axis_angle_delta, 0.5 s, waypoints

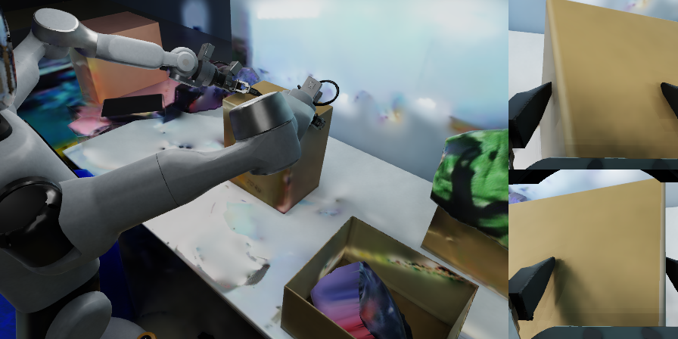R 813 -75 342, 74 41 -53, 26 -91 -33, 98. L 804 143 342, 77 -37 -52, -21 -92 33, 98. Camera -46 -680 924, 57 55 -61, 70 -72 0

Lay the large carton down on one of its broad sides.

right position: -2.3 1.4 0.9; rotation: -0.02 -0.24 0.97 1.8
left position: -2.1 -1.5 0.9; rotation: 0.57 -0.27 -0.78 1.3
